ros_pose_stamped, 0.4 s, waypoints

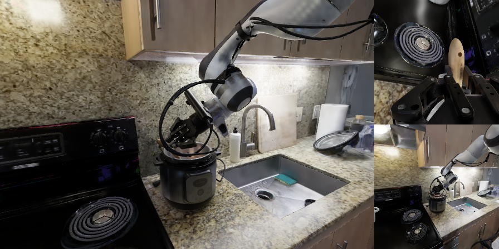R 654 197 275, 27 79 -56, 88 3 47, 23. Camera 98 382 490, 88 -41 -24, -43 -90 -2
pose: {position: {x: 0.6544, y: 0.1975, z: 0.2745}, orientation: {x: -0.533, y: -0.703, z: -0.446, w: 0.150}}
gripper: {position: 0.0232}

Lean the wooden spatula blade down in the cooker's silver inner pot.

pose: {position: {x: 0.6543, y: 0.1966, z: 0.2739}, orientation: {x: -0.532, y: -0.704, z: -0.445, w: 0.149}}
gripper: {position: 0.0469}
